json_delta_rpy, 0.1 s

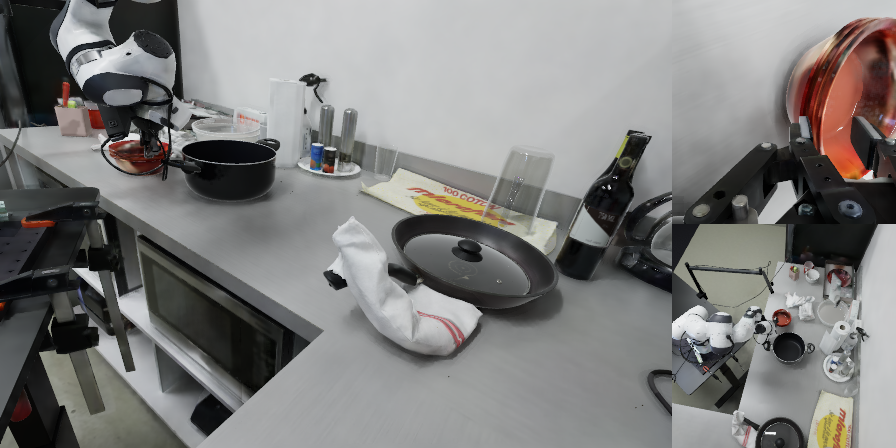R 267 496 88, -14 62 -77, -22 74 64, 36. Camera 332 -534 360, 42 80 -43, 90 -41 12

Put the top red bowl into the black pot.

{"arm": {"position": {"x": 0.6, "y": -0.2, "z": 0.4}, "rotation": {"roll": 0.2, "pitch": -0.2, "yaw": 0.1}, "grip": 0.41}}
